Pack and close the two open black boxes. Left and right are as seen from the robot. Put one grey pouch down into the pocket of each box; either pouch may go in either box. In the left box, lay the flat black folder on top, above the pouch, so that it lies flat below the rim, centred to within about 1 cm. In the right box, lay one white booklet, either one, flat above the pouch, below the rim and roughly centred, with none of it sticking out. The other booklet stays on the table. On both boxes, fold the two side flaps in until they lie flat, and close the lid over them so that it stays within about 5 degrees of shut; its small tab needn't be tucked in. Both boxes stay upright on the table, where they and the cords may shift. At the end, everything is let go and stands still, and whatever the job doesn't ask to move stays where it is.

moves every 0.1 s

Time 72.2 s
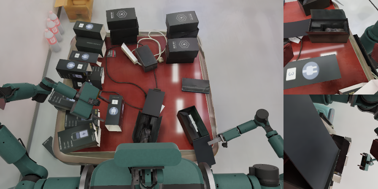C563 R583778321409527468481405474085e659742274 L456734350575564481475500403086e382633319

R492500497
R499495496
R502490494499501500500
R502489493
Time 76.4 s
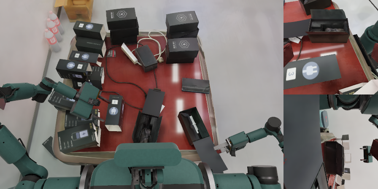C563 R586764308407521470476403507086e668731261 L456734350575564481475500403086e382633319

R499488506486503499500
R499491505489502499500
R499491506489502499500
R498489508486502499500
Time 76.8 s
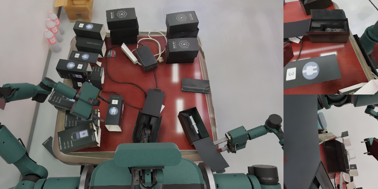C563 R585760311406517470475407527086e669731264 L456734350575564481475500403086e382633319

R499491506489502499500
R498492506490502498500
R497491508486502497500
R498493507489502498500
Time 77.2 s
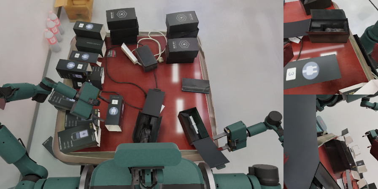C563 R584756314406514469473414544086e669730267 L456734350575564481475500403086e382633319

R498494508490502497500
R497493510486502496500
R498495508490501498500
R498495508490501497500
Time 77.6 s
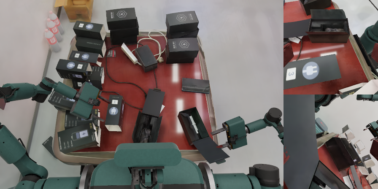C563 R583753317406513469470425559086e669729271 L456734350575564481475500403086e382633319

R496494511486502495500
R497496509490502497500
R498497509491502497500
R497497511488502496500
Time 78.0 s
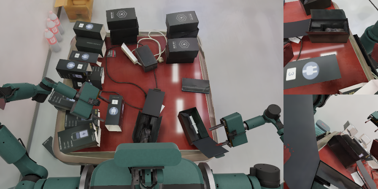C563 R582752321406514469468439572086e668729274 L456734350575564481475500403086e382633319

R497497510490501497500
R497497511489501497500
R497498513487502496500
R497499510490502497500
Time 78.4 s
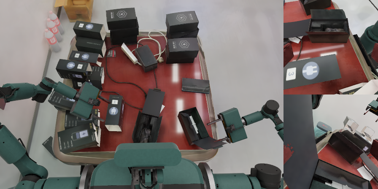C563 R581751326406514469467454583086e667729279 L456734350575564481475500403086e382633319

R497499510490502497500
R497500513487502496500
R497500511489502497500
R498501510490504497500
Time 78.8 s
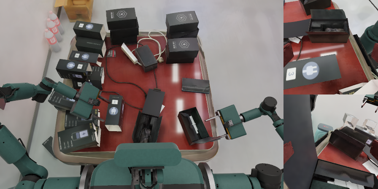C563 R580751331405513470468471590086e666729283 L456734350575564481475500403086e382633319

R498502513488506496500
R499501510491504497500
R500502509491506497500
R499503512488509496500
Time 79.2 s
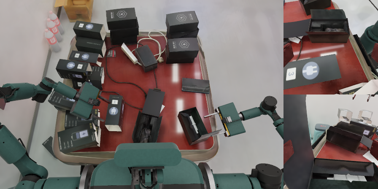C563 R579751336404514477476488596086e667728284 L456734350575564481475500403086e382633319

R500503509492506497500
R500502509496506497500
R499501513496509495500
R499501513496509495500
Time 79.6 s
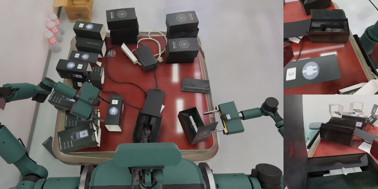C563 R578752341402518487487497599086e668726281 L456734350575564481475500403086e382633319

R500501513498509495500
R500501514500510495500
R499501514500511494500
R499501508500506496500
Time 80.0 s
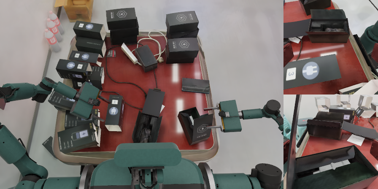C563 R578752347403526501501499600086e671722278 L456734350575564481475500403086e382633319

R499502507500506496500e502499494
R499504512499510494500
R499504513500510494500
R499505512500507495500
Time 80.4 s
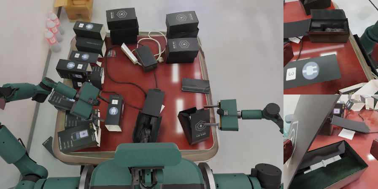C563 R577753351406532512513499599086e672721276 L456734350575564481475500403086e382633319

R498507512499505495500
R497508512499505495500
R498507510500504496500
R498508509500502498500
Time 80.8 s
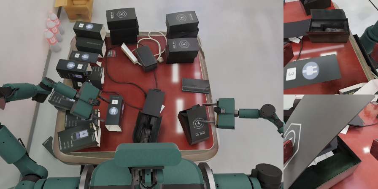C563 R576757356410539519520499598086e672720278 L456734350575564481475500403086e382633319

R497510509
R497510508500500498500
R497510508
R498507506
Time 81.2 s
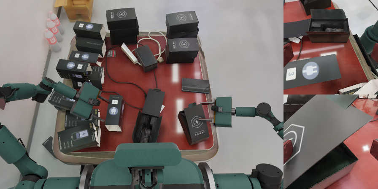C563 R575761359411541519520499598086e671722281 L456734350575564481475500403086e382633319

R498508505
R498511505
R498513505
R498513506
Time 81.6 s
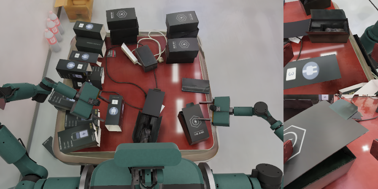C563 R574766362411541519521499598086e669724283 L456734350575564481475500403086e382633319

R498509504
R498509502
R499512502
R500514502
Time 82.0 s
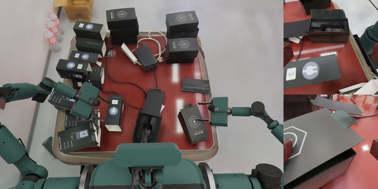C563 R574770364411541519521498598086e667727284 L456734350575564481475500403086e382633319

R499514501
R499509501
R499503500
hold
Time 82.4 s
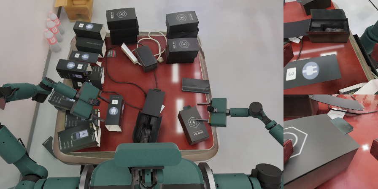C563 R574774364411541519521499598086e666728285 L456734350575564481475500403086e382633319

R502495501
R504489502
R505487501
R505487501
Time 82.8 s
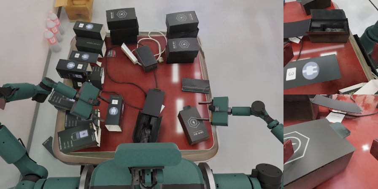C563 R575770364411541519520499598086e667727285 L456734350575564481475500403086e382633319

R504491501
R504491501
R505488502
R505487502
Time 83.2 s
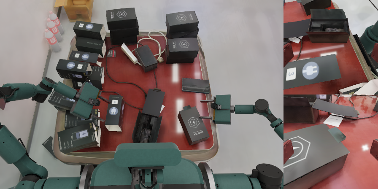C563 R577765365411541519520499598086e668725284 L456734350575564481475500403086e382633319

R505487502
R504490501
R502495500
hold
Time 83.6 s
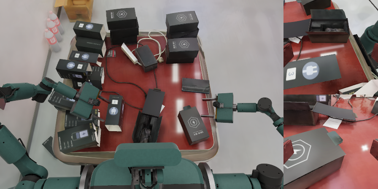C563 R578762365411541519520499598086e669723284 L456734350575564481475500403086e382633319

hold
hold
R500501501e499500502
R500501504501499498500e498502504
R500501508503499497500e496504506
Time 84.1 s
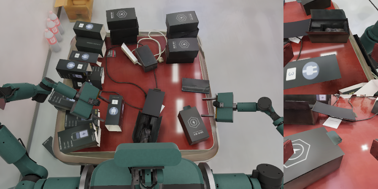C563 R579762366411542519520497598086e668724285 L456734350575564481475500403086e382633319

R500502512504499496500e494506508
R501503516505498495500e492508512
R501504519506498494500e490509514
R502505523507498492500e488510516
